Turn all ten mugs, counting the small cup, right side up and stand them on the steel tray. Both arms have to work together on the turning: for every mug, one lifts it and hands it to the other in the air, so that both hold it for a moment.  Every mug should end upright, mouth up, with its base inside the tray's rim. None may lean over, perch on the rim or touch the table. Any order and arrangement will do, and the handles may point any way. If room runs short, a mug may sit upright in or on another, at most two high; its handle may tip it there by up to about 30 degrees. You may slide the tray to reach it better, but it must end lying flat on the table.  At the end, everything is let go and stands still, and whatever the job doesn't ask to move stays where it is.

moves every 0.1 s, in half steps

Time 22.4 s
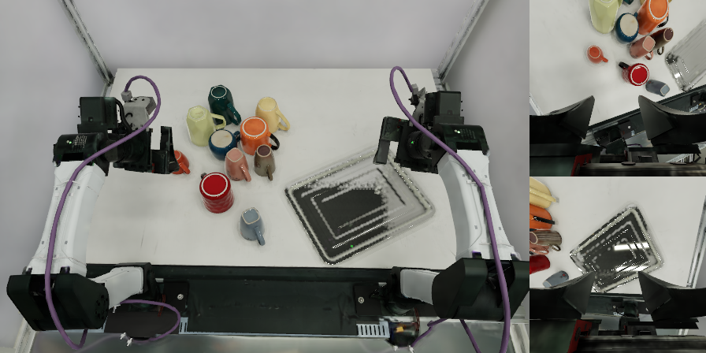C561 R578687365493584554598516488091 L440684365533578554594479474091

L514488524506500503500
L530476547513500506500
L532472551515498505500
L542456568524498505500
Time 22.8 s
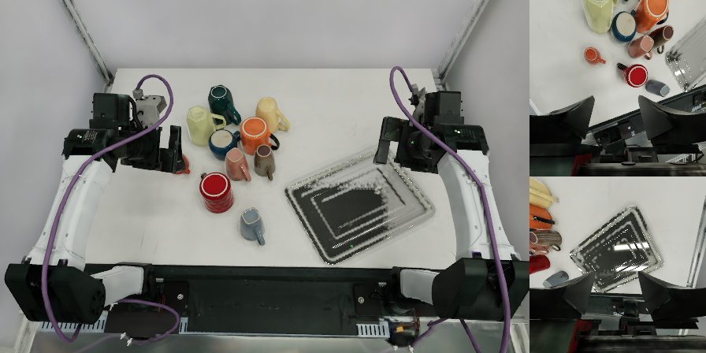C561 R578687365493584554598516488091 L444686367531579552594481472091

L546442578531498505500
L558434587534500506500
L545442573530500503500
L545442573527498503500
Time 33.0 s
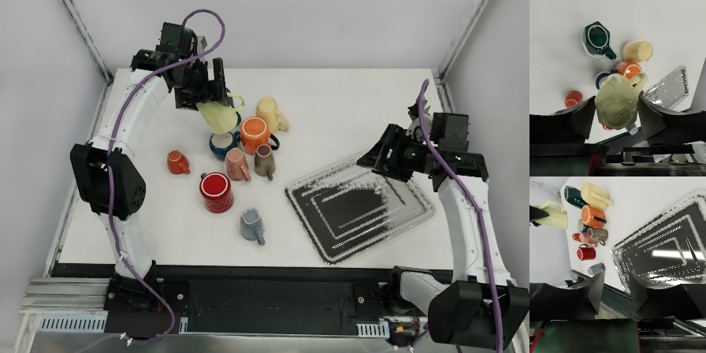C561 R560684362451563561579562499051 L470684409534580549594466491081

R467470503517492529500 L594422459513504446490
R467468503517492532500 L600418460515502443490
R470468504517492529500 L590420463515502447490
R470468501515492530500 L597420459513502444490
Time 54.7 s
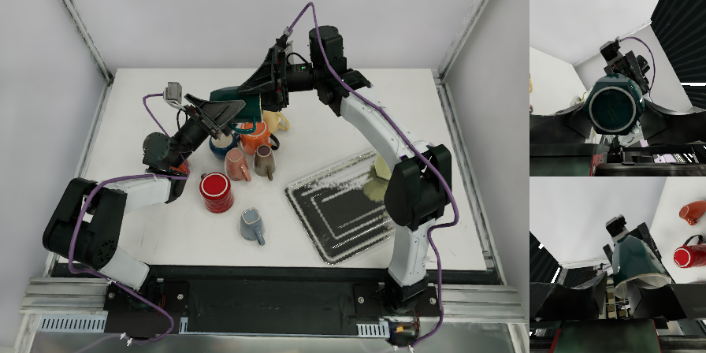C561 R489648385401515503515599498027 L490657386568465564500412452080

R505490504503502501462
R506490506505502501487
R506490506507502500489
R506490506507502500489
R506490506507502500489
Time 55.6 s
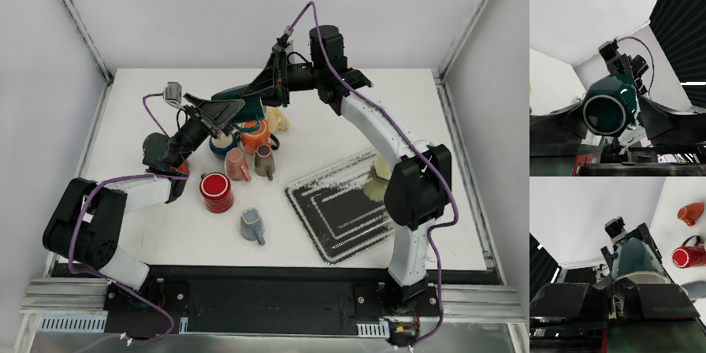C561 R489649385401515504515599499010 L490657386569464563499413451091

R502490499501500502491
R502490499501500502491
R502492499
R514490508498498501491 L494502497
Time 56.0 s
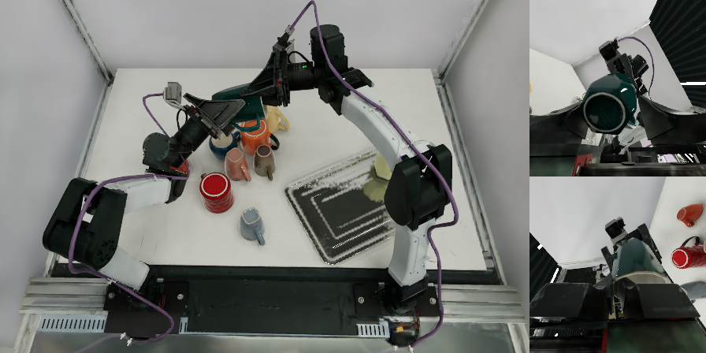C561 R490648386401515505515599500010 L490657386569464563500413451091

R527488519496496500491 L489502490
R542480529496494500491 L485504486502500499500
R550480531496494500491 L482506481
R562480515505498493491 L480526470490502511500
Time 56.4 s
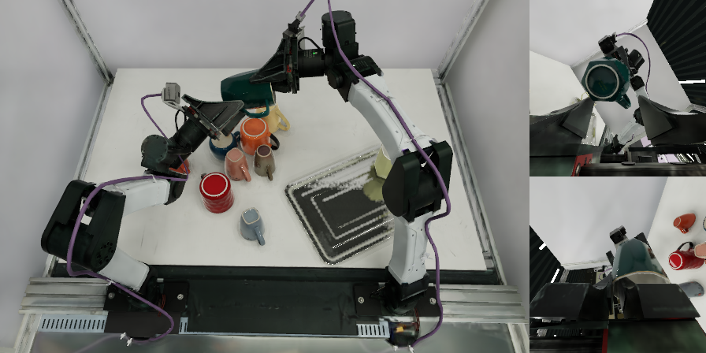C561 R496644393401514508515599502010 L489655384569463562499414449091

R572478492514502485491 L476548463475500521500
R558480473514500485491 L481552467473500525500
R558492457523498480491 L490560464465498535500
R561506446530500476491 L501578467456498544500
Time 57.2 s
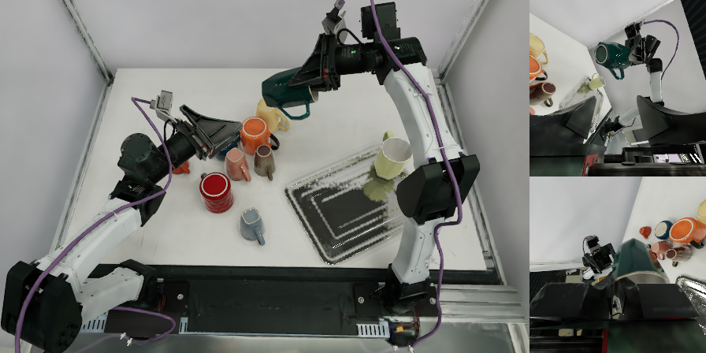C561 R516646390408533520537589527010 L487657369575493565522409465085

R551534421527484470491 L501604486453494551500
R542538434518486475491 L499588487461494544500
R549546434517484474491 L498578485465496544500
R554548429521482472491 L496584489466496545500
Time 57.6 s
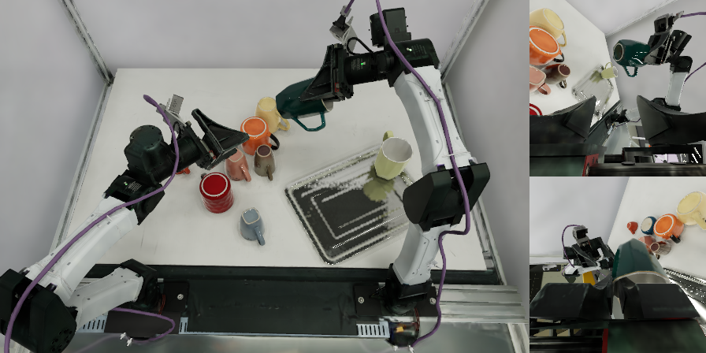C561 R523652385412543520548579538010 L488665366575516565538410478084

R547540430517482474491 L497580490469496542500
R551544428517478474491 L497582488468498544500
R552546427519476473491 L495582484468498544500
R549548429515476475491 L495572484470498543500
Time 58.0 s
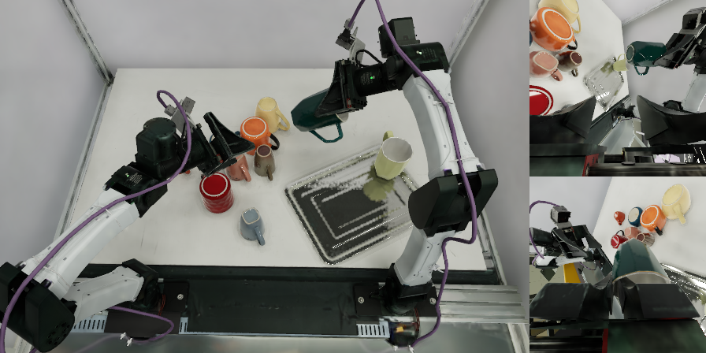C561 R532659380418554519556567549010 L490671364571535561552416487084

R552554427512474472491 L493570481471500542500
R555554428512472472491 L491570477471500545500
R552550430511472475491 L489568477472500544500
R556554425508470474491 L489568474472498544500
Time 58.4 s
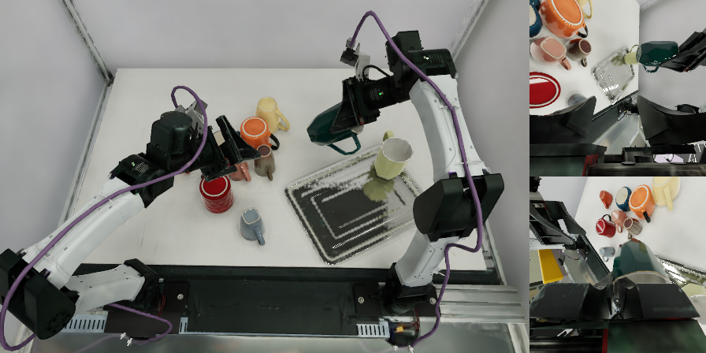C561 R540668375425564516559554559010 L491676361566552555565424494084

R559552423508468474491 L486568471471498545500
R556548425507470477491 L484566472472498544500
R559548423506470475491 L483564471472496544500
R561548422505468474491 L482564469471496545500
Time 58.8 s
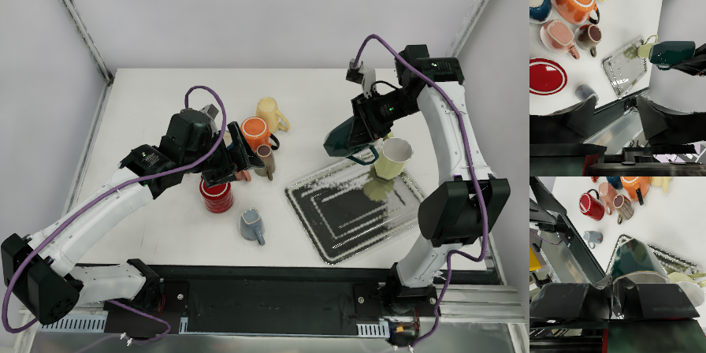C561 R550675370433573513559542569010 L492681358557566548576435500084

R558544424505468476491 L481560467471496542500
R562546424504468475491 L479558468471494542500
R566548422504468475491 L477560465471494545500
R560542425503470477491 L478554467472494544500
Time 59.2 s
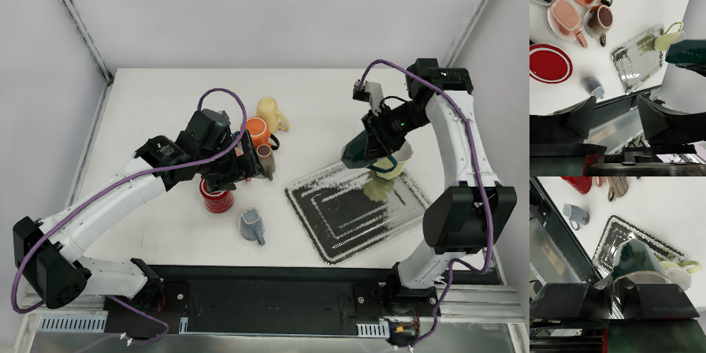C561 R561682365442581511555529578010 L493686354546579541585448504084

R564540428504470475491 L478552467472494544500
R566542431505470474491 L474554467472494547500
R563542433504470475491 L474550467472494544500
R567544437503470473491 L473550465473496546500
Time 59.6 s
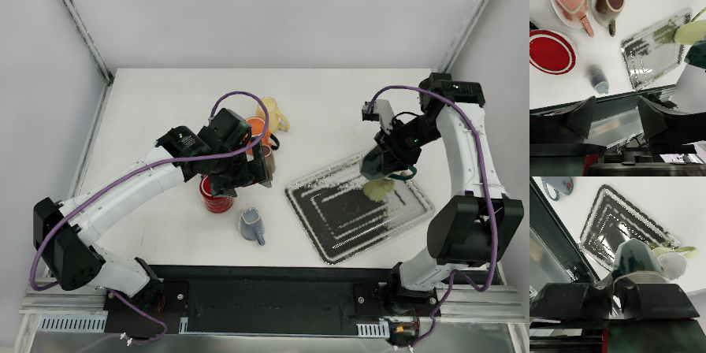C561 R572688359452587510549517585010 L494690351534588532592462507084

R570544445503468470491 L471550462472496547500
R567544449503470473491 L469546463473496546500
R571546451502470471491 L470546464475496547500
R569544452500470472491 L467544464476494546500
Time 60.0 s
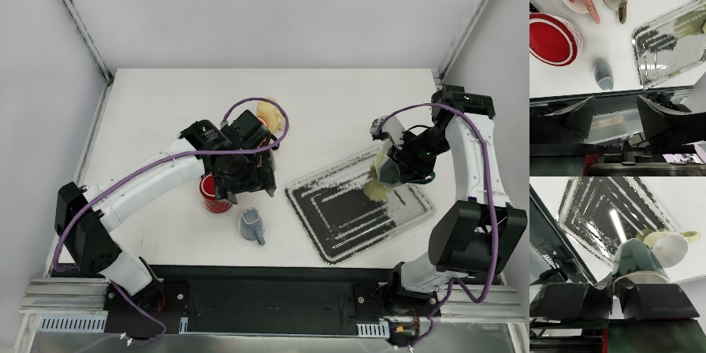C561 R582693357463592510542507590010 L495694348523594524596475509084

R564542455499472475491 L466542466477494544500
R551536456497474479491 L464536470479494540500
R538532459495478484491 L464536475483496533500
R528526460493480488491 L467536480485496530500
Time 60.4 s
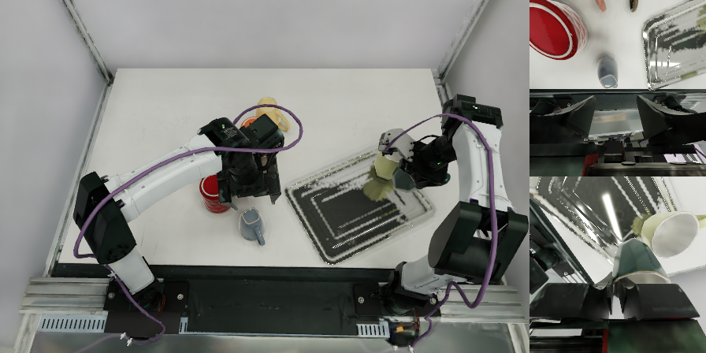C561 R593698355474596511533499594010 L495698345511598516599488510084

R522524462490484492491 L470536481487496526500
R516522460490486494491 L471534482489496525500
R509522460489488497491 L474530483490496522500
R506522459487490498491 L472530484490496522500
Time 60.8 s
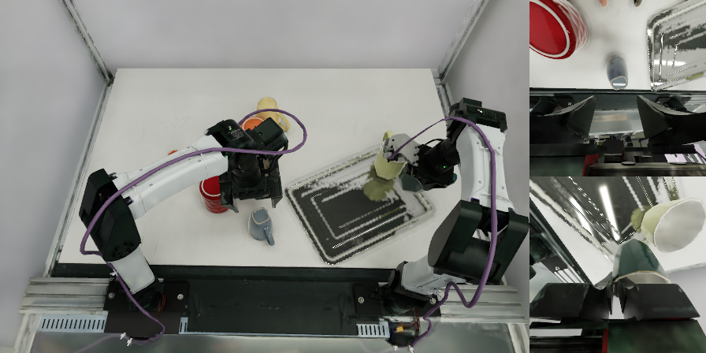C561 R598699354478597511529496596010 L496701344508599514599491509084

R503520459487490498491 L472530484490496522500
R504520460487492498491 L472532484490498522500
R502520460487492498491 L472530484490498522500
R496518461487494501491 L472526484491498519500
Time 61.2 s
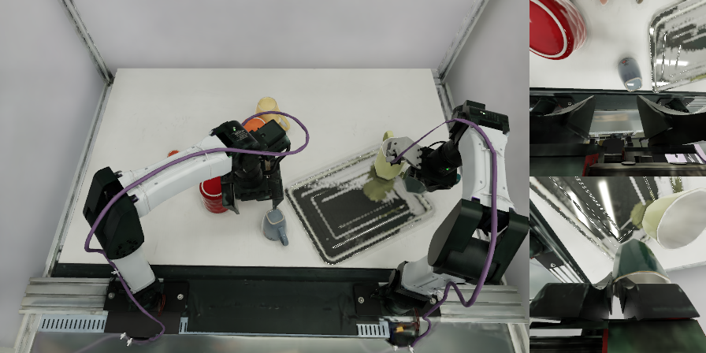C561 R600700354480597510527495596010 L496703344506599513599493509084

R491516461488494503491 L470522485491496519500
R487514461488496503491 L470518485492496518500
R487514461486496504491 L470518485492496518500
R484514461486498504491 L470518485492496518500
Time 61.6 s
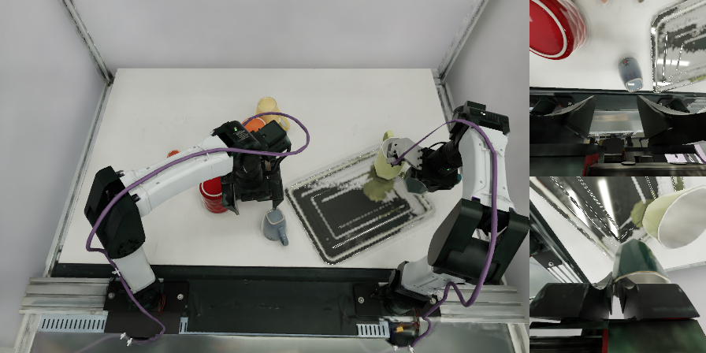C561 R601701354480597510526495597010 L496703344505599512599493509084

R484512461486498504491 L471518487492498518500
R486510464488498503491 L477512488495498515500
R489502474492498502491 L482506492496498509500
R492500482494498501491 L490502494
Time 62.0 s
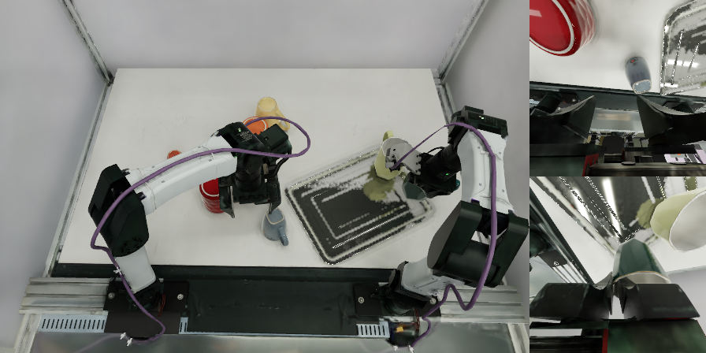C561 R600702351480598507525499597010 L493705342498600509599501511084

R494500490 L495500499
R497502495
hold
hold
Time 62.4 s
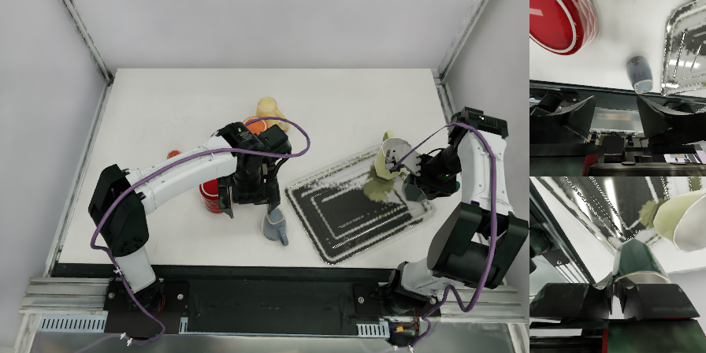C561 R600702349479598505525500597010 L492705342497600509599502511084

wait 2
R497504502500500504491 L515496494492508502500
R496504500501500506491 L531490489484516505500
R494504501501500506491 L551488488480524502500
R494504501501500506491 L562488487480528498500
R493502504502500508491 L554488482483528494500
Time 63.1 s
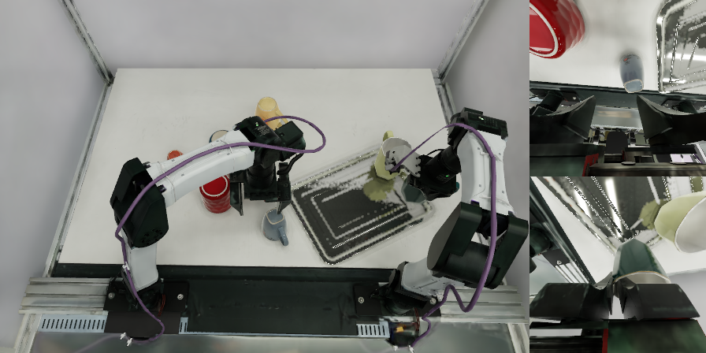C561 R599702349479598505524501597010 L499705343496600504600504504084

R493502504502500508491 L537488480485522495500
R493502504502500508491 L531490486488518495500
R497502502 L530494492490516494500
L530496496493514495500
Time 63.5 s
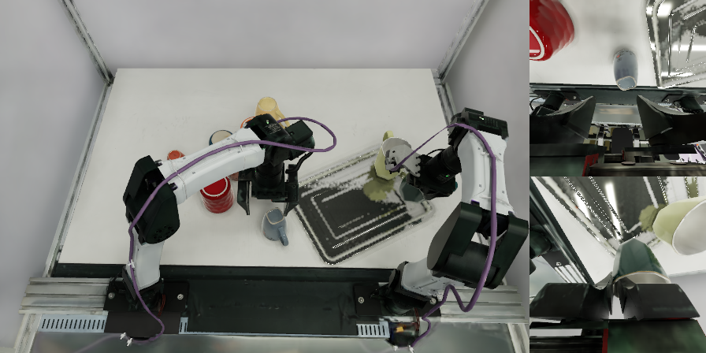C561 R599702350476597506524500597010 L503705342496600500600504497084

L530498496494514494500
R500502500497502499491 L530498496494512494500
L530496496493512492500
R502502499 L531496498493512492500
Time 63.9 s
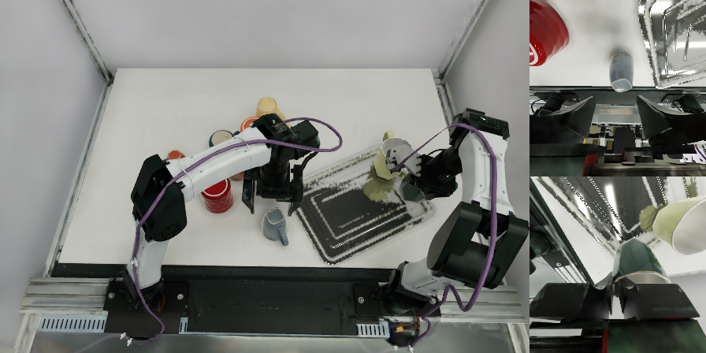C561 R599702350476597506524500597010 L505706343496600500600504494084

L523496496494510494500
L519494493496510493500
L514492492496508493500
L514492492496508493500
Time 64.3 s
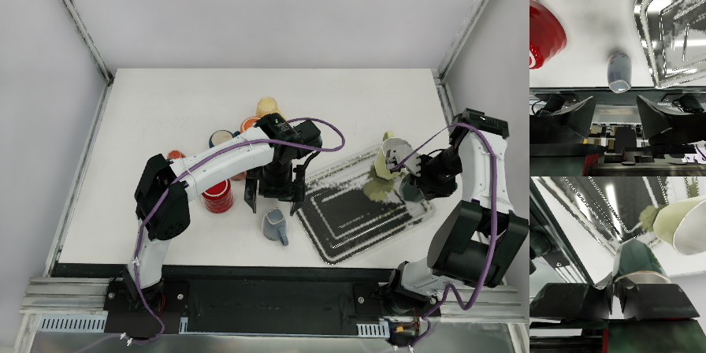C561 R599703350476597505524501597010 L506706343497600499600503493084

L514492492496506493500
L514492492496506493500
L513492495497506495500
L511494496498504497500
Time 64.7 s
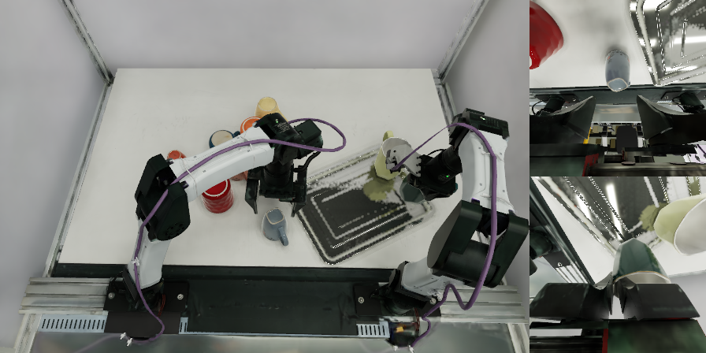C561 R599703349476597505525501597010 L507706342498600498600502491084

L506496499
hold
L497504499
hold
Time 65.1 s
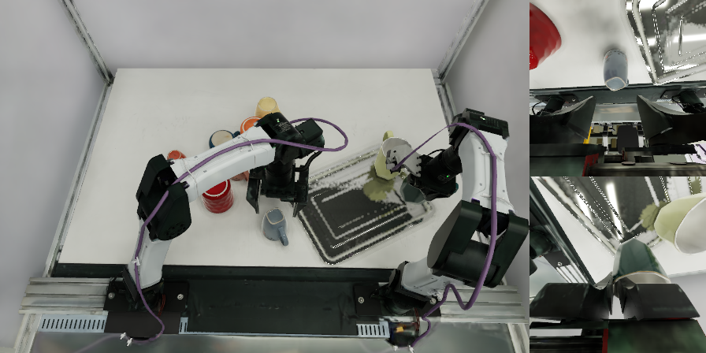C561 R599703349476597505525501597010 L508705342499600498599501490084

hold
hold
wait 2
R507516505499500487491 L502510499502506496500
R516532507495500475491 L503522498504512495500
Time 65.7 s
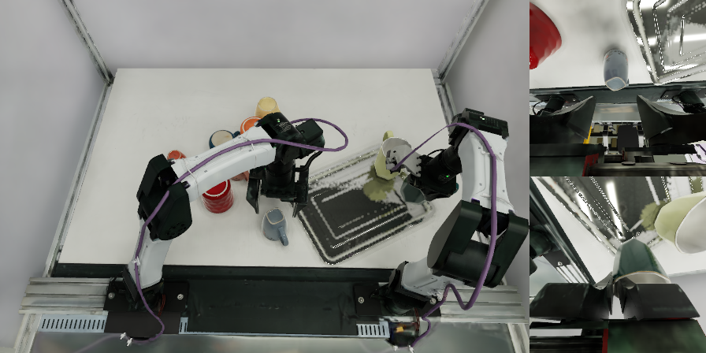C561 R599703349478598504525501597010 L508706342498600497599501489084

R519550509494500471491 L503540498502514496500
R521560508494500474491 L503552498502512496500
R520554507499502482491 L506556503503506494500
R516544507502502492491 L507562505503502494500
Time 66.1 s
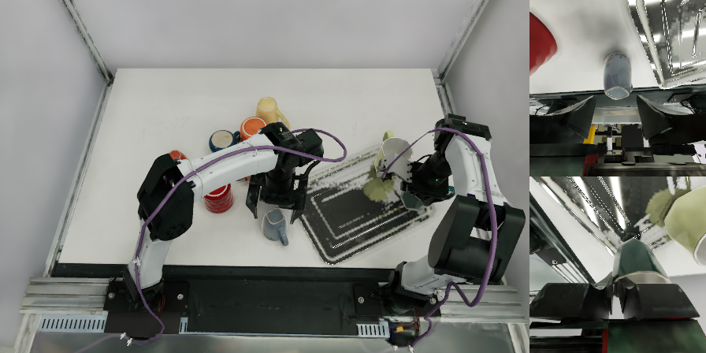C561 R600710349488599499524504597010 L507713341497600496599503485084

R510532508506500494491 L507562505503500494500
R507526508505500497491 L510562506503500494500
R504524507 L509556507504500495500
R505524504 L507552505
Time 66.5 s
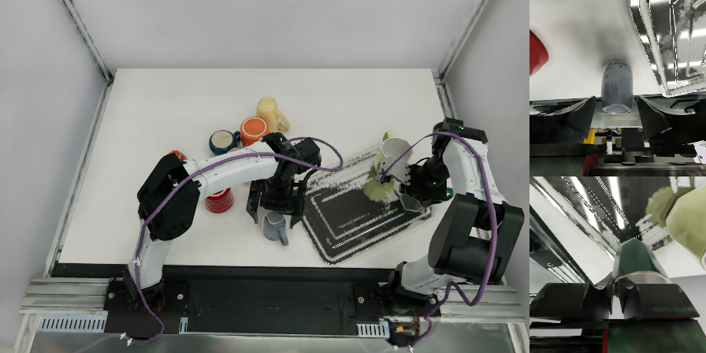C561 R601713349488599500524502597010 L507721341497600497599502484084

R504524502 L505548504
R504526502 L503546501
R503516501 L502530499
R503508501 L500516500
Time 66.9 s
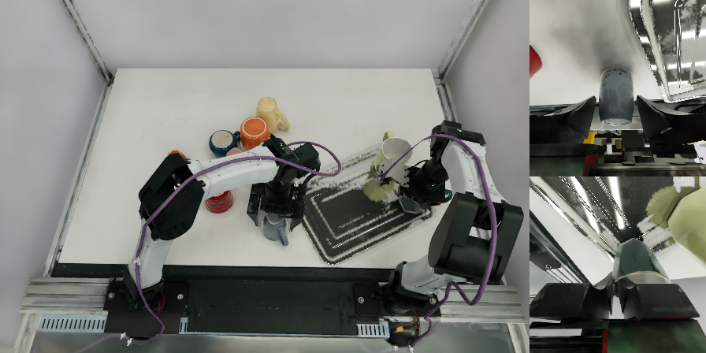C561 R601715349488599500524502597010 L507725341498600497599501484084

R503504501 L500508500502500499460
R503504501 L499508498500500500460
R503504501 L499508498500500500460
R503504501 L499508498500498500460
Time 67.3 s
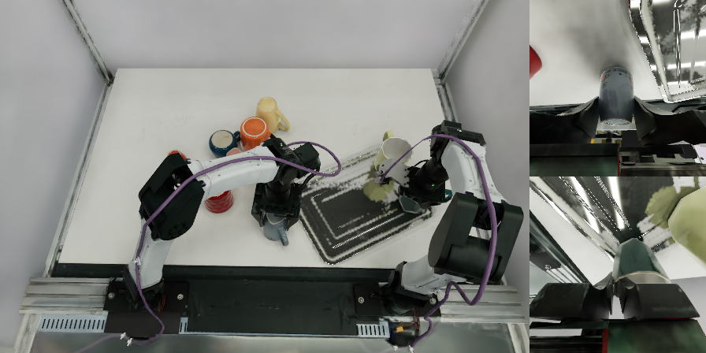C561 R601715349488599500524502597010 L507725341498600497599501484063

R503504501 L499508498500498500460
R503504501 L499508498500500500460
R502504499500500500514 L499508498
R502504499500500500510 L499508498
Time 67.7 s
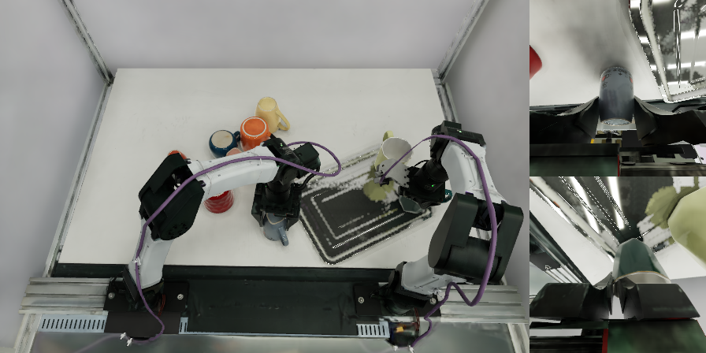C561 R601715350489599501524501597015 L507725341498600497599501484063

R502504499500500500509 L499508498
R500502496 L499508498
R497502495 L499508498
R498500497 L499508498
R497470490 L495470496
R496440486496500500500 L490432494498500501490
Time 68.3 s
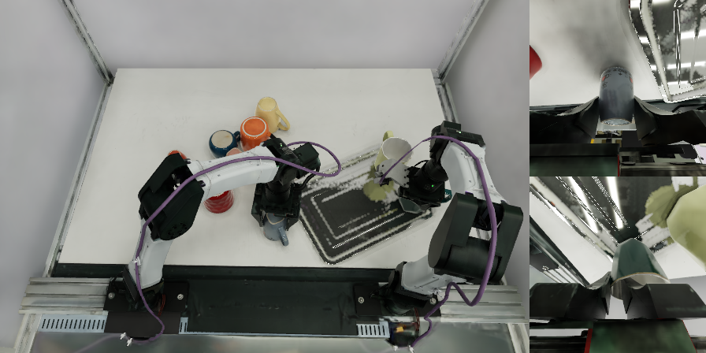C561 R601715349489599501524502597020 L507725341498600497599501484063

R483412487495504507524 L499418498507504491490
R472394491497510511524 L510406506516508479490
R467412487496512514517 L517412509520510474490
R449434481494522522500 L521410513527514463490
